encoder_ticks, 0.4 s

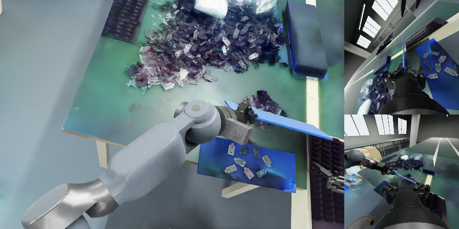R joints -25 -33 -64 139 70 22 9, 304 -345 227, 79 22 -57, 27 -96 1, 103. L joints 27 -75 28 -90 26 9 41, 459 -233 115, 27 -80 -54, -71 22 -67, 7. Camera 149 198 853, 39 -21 -90, -8 -98 19
1761,1672,1321,3624,2849,2301,2146,103,2355,1190,2362,1026,2339,2148,2513,7

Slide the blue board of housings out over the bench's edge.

1761,1672,1321,3624,2849,2301,2146,103,2355,1190,2362,1026,2339,2148,2513,0
